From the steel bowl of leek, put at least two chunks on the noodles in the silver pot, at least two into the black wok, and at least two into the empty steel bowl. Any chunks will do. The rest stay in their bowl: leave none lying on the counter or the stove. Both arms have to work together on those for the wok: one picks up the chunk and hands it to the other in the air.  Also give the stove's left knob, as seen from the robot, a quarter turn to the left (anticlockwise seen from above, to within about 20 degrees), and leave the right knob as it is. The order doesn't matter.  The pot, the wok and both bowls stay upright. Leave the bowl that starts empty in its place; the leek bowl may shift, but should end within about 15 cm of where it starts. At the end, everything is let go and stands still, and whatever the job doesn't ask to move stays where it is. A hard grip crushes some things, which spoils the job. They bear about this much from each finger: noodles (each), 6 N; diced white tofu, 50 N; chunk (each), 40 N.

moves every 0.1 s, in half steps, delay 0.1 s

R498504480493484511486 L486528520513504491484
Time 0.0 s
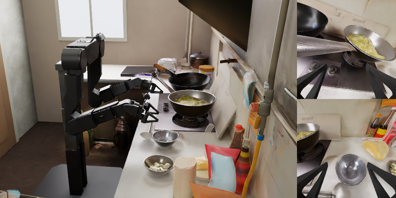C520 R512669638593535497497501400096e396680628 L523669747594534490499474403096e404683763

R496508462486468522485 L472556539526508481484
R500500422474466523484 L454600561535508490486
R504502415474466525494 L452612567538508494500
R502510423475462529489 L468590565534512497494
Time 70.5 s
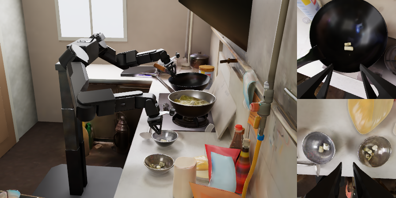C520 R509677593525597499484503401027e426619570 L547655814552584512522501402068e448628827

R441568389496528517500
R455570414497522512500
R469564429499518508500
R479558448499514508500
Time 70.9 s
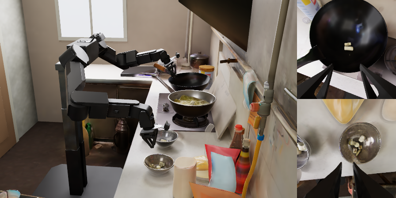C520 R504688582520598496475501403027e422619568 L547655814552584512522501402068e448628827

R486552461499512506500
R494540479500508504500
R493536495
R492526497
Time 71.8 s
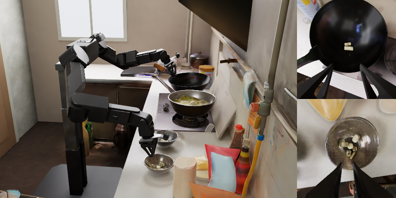C520 R503694577518598494470500405027e422621569 L547655814552584512522501402068e448628827

R494512497
R498506500
hold
hold
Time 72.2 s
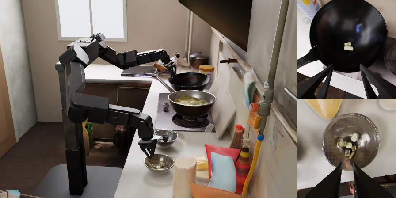C520 R502695576517598494469500405027e422622569 L547655814552584512522501402068e448628827

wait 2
R502506500
R504512500
R506516499
R506516499
R504516498
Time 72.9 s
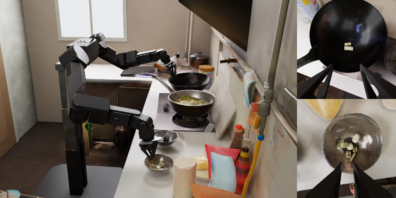C520 R504698576517598495469501405027e424623570 L547655814552584512522501402068e448628827

R504516498498502500500
R504514498
R502514498
R500516498
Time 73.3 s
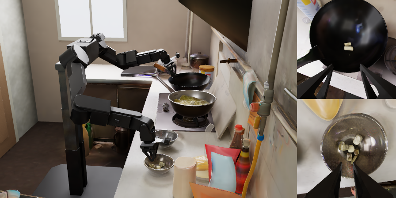C520 R505700577518598495468501405027e425625571 L547655814552584512522501402068e448628827

R500518496
R498520498
R498520498
R498520496
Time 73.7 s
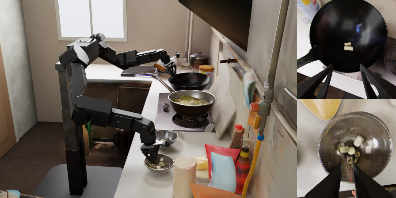C520 R505703577518598495468501405027e426626572 L547655814552584512522501402068e448628827

R500518496
R500518496
R500518496
R499520494
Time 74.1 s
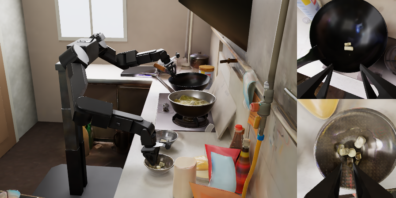C520 R506706576518598495468501405027e427627573 L547655814552584512522501402068e448628827

R498520496
R498520498
R496514498498498502495
R494508497496498502495
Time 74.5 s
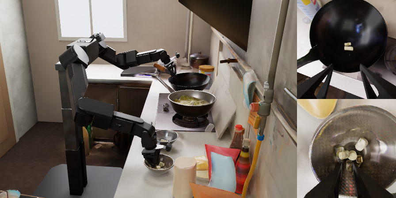C520 R506708576518598495468501405024e427628574 L547655814552584512522501402068e448628827

R493506495496500502492
R496504496498498502492
R496502498498498502492
R496502498498500502493
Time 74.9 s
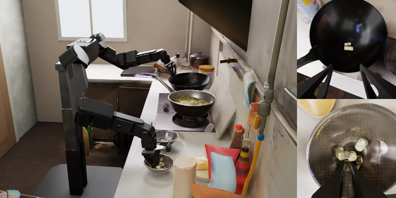C520 R506708576518598495468501405014e428628574 L547655814552584512522501402068e448628827

R498502498498500500494
R498502500498498500495
R498502500500498502495
R498502502500500502506
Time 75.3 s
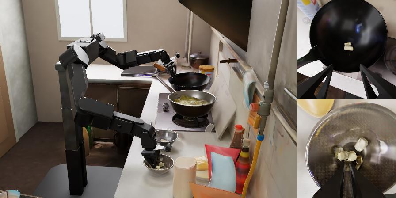C520 R506709576517598494468500405014e428628574 L547655814552584512522501402068e448628827

hold
hold
hold
R502486498
R502470496
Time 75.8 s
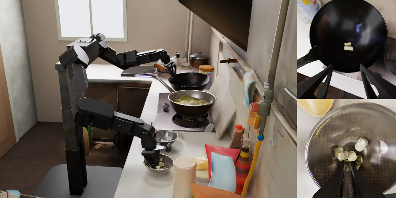C520 R505709576515599495468500405014e428628573 L547655814552584512522501402068e448628827

R507446493
R511428489
R521402486497498492500
R523390490497498490500
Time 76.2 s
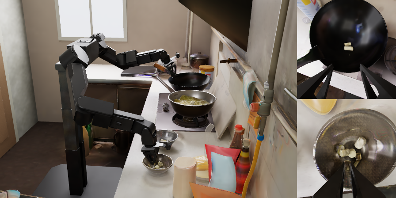C520 R505699577513599495469499405014e427624572 L547655814552584512522501402068e448628827

R532392517499494490500
R538396538499490490500
R551408567499484486500
R553422591501480488500
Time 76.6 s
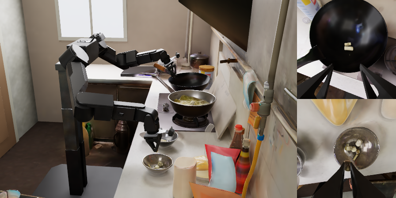C520 R510684584516599495474499403014e431621572 L547655814552584512522501402068e448628827

R558442621503476490500
R569450642503472488500
R565452646503470488500
R562450638503472490500
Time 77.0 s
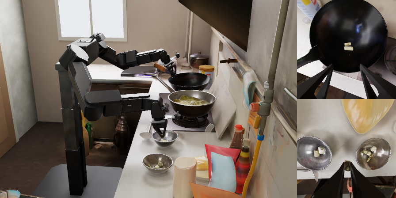C520 R520678606519598498489500401014e440621577 L547655814552584512522501402068e448628827

R562448634503474490500
R564448634503474488500e584482552
R562450634503474488500e586472556
R561448629501476490500
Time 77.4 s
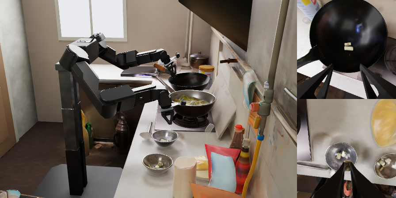C520 R530672632524597502507501400014e456622588 L547655814552584512522501402068e448628827

R561452629501476492500
R561458627501478494500
R562456618501480492500
R564454618501480490500e571456583
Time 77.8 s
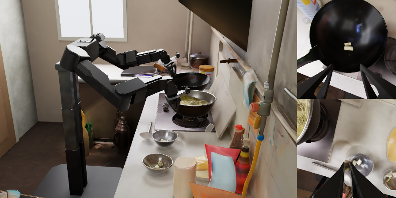C520 R542665662526596509526502403014e472617605 L547655814552584512522501402068e448628827

R564454618501480490500e567450588
R564454616499480492500
R561472610503482494500
R557492603504484496500
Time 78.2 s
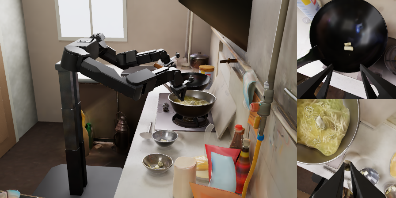C520 R551659684529595513541500409014e482612621 L547655814552584512522501402068e448628827

R548518578502488496500
R545532566502490496500
R534550541500494498500
R527564525500498500500
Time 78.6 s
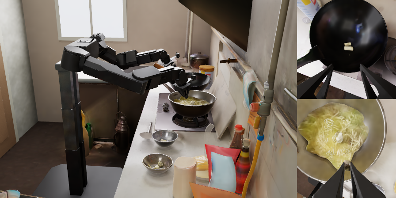C520 R559666701530594517552499414014e487612638 L547655814552584512522501402068e448628827

R515562509
R510558499
R508534495
R508516497
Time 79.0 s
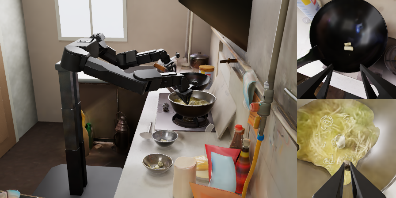C520 R560676701529594517551500414014e487615643 L547655814552584512522501402068e448628827

R506506499
R504500500
R502498500502500498516
R502498500502500498516
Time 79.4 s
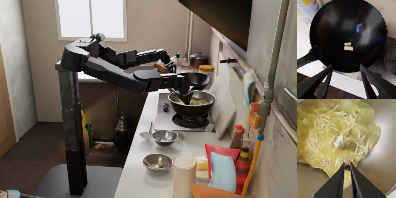C520 R560677701529594517551500414018e487615644 L547655814552584512522501402068e448628827

R502498500502500498511
hold
hold
hold
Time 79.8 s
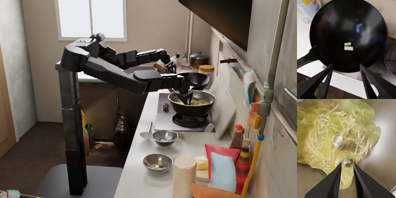C520 R560677701530594517551499414029e487615644 L547655814552584512522501402068e448628827

hold
hold
hold
hold
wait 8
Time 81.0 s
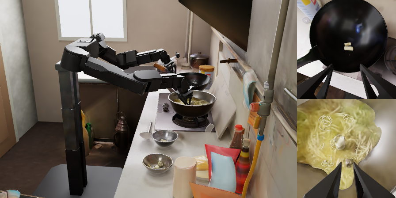C520 R560677702530594517551500414029e487615644 L547655814552584512522501402068e448628827

hold
hold
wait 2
R496468496
R493436495
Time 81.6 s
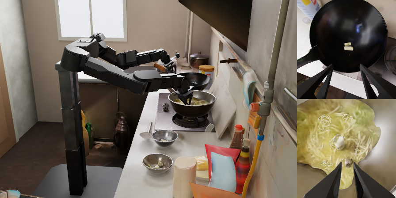C520 R559675701528594516550500414029e487614642 L547655814552584512522501402068e448628827

R491406495
R496384498
R492392503504496496500
R490410503
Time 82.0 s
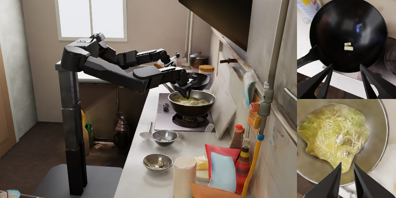C520 R557658699529594516551499414029e487609636 L547655814552584512522501402068e448628827

R490440501
R496454500
R498472502
R500482502
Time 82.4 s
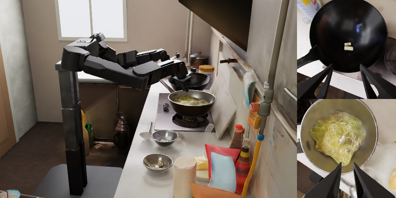C520 R556652699530594517551499414029e487606634 L547655814552584512522501402068e448628827

R500488502
R500488502
R502488502
R502488502
R502490500
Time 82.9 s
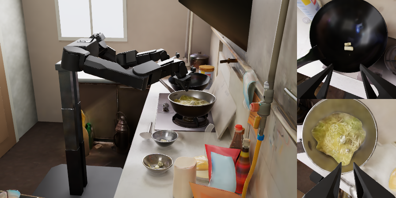C520 R556651699530594517551500414029e487605634 L547655814552584512522501402068e448628827

R500496500
hold
hold
hold
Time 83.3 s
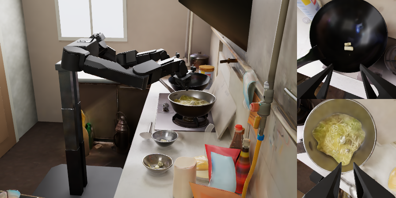C520 R556650699530594517551500414029e488605634 L547655814552584512522501402068e448628827

hold
hold
hold
hold
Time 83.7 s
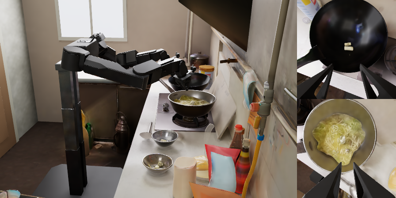C520 R556650699530594517551500414029e488605634 L547655814552584512522501402068e448628827

hold
hold
hold
hold
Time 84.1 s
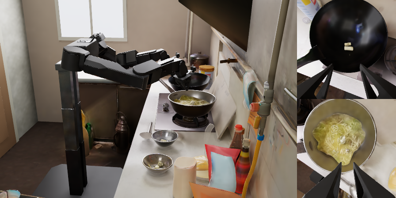C520 R556650699530594518551500414029e488605634 L547655814552584512522501402068e448628827

hold
hold
hold
hold
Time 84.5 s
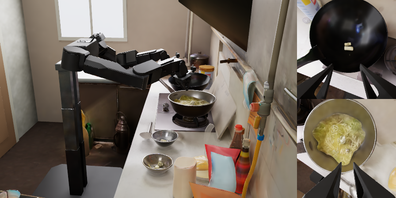C520 R556650699530594518551500414029e488605634 L547655814552584512522501402068e448628827

done
